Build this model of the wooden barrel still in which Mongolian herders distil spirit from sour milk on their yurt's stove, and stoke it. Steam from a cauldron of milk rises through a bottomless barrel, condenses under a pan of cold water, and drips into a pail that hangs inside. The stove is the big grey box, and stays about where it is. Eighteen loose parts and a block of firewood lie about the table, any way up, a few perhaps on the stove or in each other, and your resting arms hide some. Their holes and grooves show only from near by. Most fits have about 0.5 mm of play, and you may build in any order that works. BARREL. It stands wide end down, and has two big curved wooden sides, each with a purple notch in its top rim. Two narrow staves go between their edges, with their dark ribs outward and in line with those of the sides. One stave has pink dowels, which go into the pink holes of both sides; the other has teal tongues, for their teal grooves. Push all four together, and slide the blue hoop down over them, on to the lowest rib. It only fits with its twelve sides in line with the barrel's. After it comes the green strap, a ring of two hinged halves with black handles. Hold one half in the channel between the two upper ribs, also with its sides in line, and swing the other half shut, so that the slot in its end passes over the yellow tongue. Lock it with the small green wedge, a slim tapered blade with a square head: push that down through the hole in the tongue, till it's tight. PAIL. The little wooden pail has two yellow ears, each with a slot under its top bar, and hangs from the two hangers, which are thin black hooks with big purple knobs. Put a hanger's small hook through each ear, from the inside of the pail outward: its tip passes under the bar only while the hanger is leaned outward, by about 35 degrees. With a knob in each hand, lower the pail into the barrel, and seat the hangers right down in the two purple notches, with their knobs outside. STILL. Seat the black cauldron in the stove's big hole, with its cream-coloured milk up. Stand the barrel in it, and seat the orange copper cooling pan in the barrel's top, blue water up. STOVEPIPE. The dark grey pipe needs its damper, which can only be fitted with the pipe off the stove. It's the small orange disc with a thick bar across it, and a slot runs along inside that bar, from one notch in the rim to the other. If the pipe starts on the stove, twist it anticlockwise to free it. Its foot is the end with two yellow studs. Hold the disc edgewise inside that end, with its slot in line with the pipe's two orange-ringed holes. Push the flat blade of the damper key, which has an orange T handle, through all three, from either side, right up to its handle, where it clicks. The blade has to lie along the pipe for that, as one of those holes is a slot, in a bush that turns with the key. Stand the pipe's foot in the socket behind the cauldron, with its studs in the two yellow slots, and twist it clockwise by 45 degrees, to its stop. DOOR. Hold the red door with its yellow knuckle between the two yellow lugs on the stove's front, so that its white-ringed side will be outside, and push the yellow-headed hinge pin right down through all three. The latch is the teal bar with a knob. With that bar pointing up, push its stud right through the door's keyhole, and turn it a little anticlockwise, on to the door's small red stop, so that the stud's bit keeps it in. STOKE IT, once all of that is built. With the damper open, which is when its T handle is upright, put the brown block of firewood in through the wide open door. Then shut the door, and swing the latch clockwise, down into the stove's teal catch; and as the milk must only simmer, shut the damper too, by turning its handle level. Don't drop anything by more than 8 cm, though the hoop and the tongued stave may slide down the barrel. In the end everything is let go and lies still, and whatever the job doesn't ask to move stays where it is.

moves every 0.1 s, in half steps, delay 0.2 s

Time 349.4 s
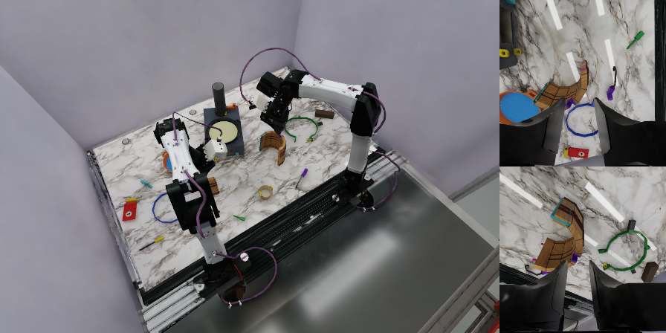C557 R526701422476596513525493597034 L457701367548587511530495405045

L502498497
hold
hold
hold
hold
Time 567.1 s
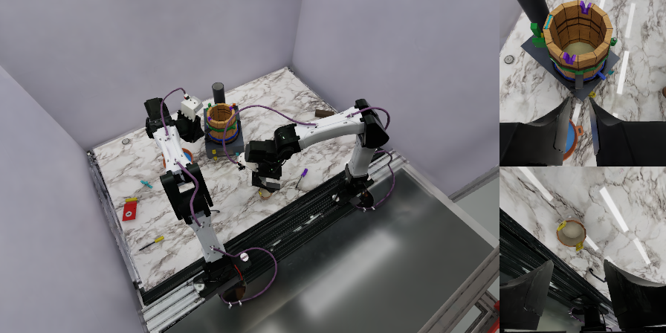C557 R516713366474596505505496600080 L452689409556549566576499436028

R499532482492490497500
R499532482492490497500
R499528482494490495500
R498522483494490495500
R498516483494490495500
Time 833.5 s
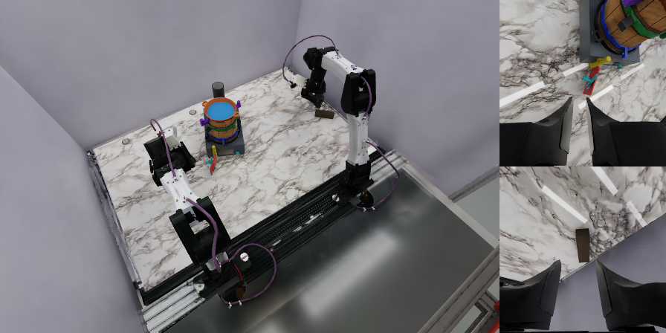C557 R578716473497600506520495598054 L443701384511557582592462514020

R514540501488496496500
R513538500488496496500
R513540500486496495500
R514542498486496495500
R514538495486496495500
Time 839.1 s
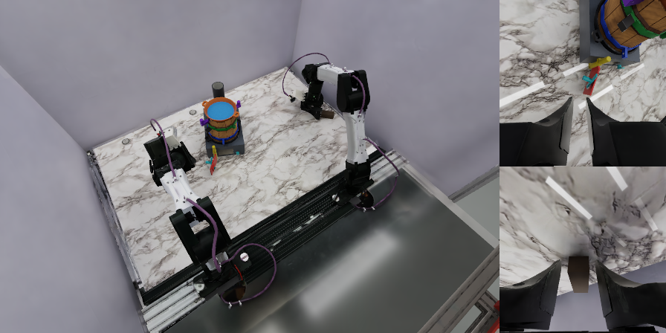C557 R582736475500600498518501598049 L443701384511557582592462514020

R499496502502500501490
R500496500502500501490
R500496500500500500490
R500496500
R500496500
R499496502
R499496502
R499496502
R500496503
R500496503
R500496503
R498496503
R498496503
R498496503
R500496503
R500496503
R494468498504502501490 L516494499503504512533
R486440492504506501490 L530488500507508525533
R486432489504506501490 L531486498508508526523
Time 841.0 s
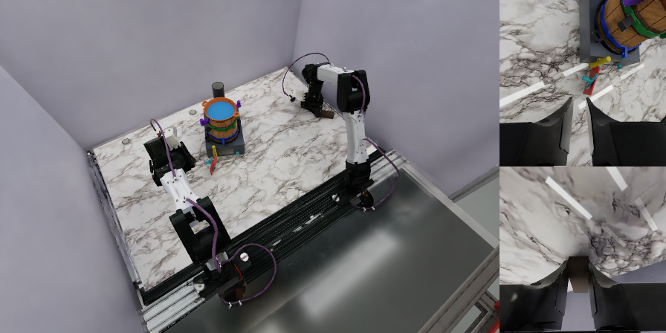C557 R582736475500600499518501598028 L443701384511557582592462514019

R469426475509514502490 L535484496512510531500
R452432457512520501490 L527486497513506532500
R440440440510528500490 L527490497512506534500
R453464445506524499490 L521492498510504527500
R456472445504528501490 L518488499511504528500
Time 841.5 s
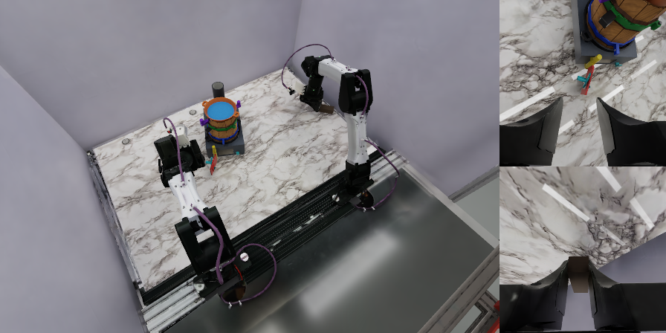C557 R578726475499600505523496597028 L448699384509555583596473508052

R463478443504532501490 L518488499515502531500
R453472435506536502490 L528488499516504532500
R461474449506528502490 L523488499515504526500
R454470451509530504490 L516484502517502528500
R458472449508532506490 L518484503519500529500
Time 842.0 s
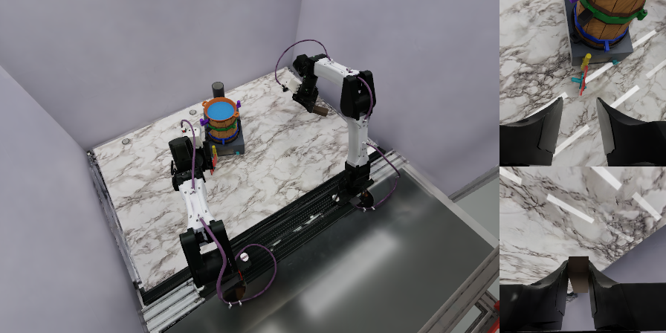C557 R566716465497599511537490592028 L455697384506551586599489500052

R453472443508536506490 L530484500519502532500
R462480454506528505490 L522484501517502525500
R459476455507530508490 L516480502518500526500
R460476453507532508490 L518480503521498525500
R453472445508536509490 L528482499523500529500
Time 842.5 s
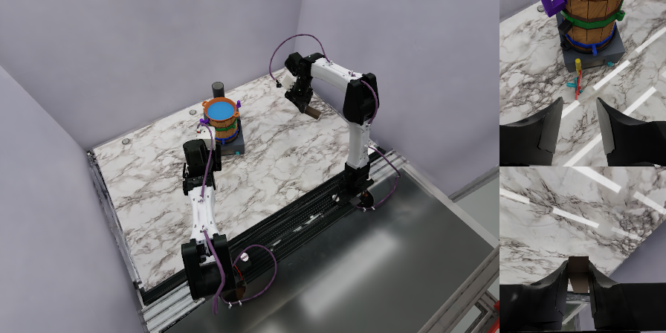C557 R556708457494598519550487585028 L462694384503544590600502495052

R442466437508536513490 L540476500527502530500
R442462437508538516490 L534470501529498531500
R448466442506540515490 L530468503530496530500
R449466445505540516490 L532466501533494529500
R445464447506540519490 L532466501535494526500
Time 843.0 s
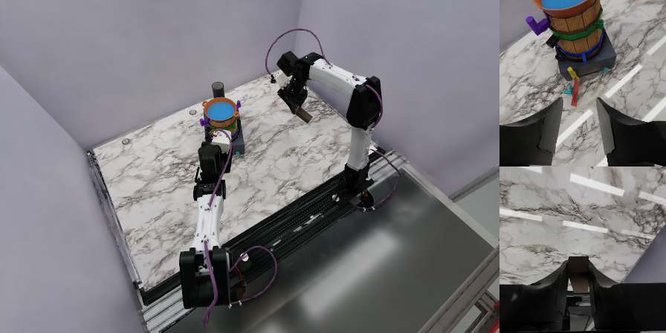C557 R545700448488596526565488575028 L470692384502535594598518491052

R444460451506538519490 L532464501537492525500
R442452454508538523490 L536458502538492523500
R438446456508538526490 L539454501542490521500
R443448460508536526490 L538454499541490518500
R441448459505536526490 L541456498541486515500
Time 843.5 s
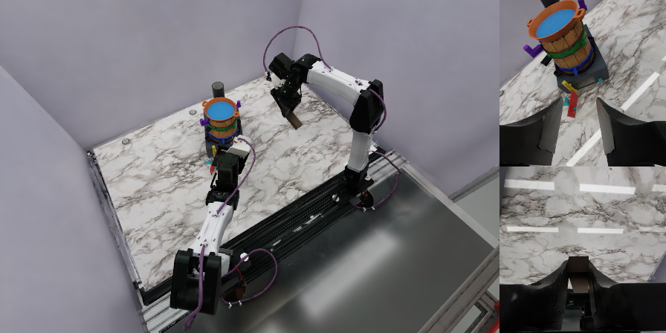C557 R534694437483594530578494562028 L481689384502519598594534492052

R438448459504538528490 L546456499542484511500
R441452462503536527490 L545458496540484510500
R443454460501534528490 L549454494540482503500
R443454463499534529490 L549448491541480498500
R443452463500534530490 L554444491540480493500
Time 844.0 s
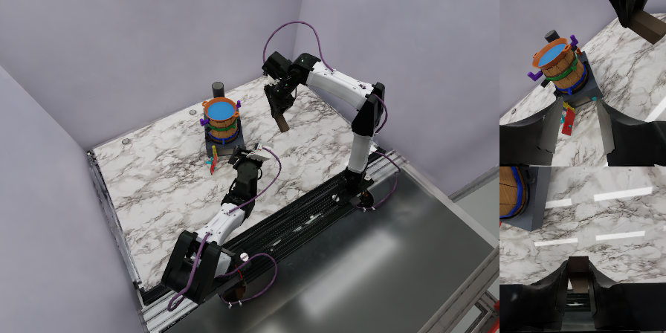C557 R523685428474590535588507548028 L494683385502499600590544499052

R437446461499534532490 L530452490532482491500
R439452462497534530490 L502454491526484489500
R443456465496532529490 L482454494521486488500
R459474482497526520490 L484462495516490489500
R465484487498522516490 L488474496510492493500
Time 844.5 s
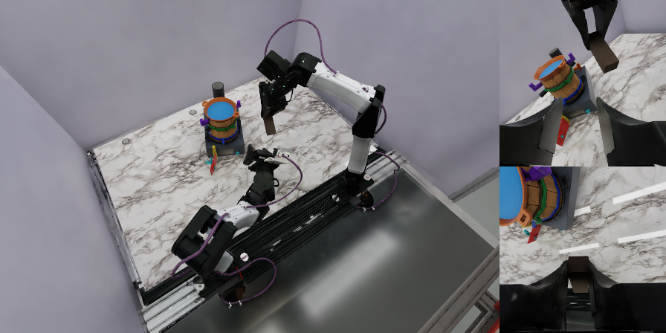C557 R513676419465586537591522535028 L505680384499486599589546507052

R467488491498520513490 L491482498506494495500
R464488491498518513490 L494486498504496495500
R464488491498514513490 L498492499
R466496495498512509490 L500496500
R470504497498512506490
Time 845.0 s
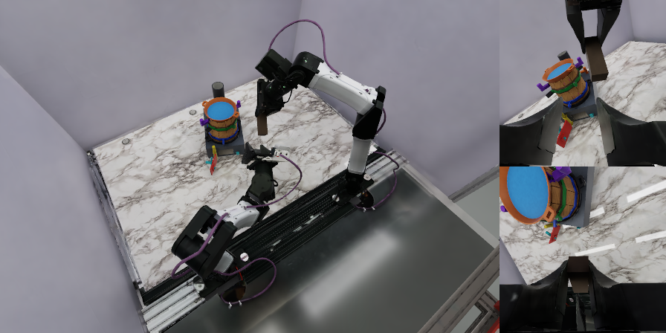C557 R507670414459583539591533524028 L503676384494480598590542514052

R470506497499510504490
R470508497499510504490
R470508497499510504490
R472510501500508503490
R476512505502508501490
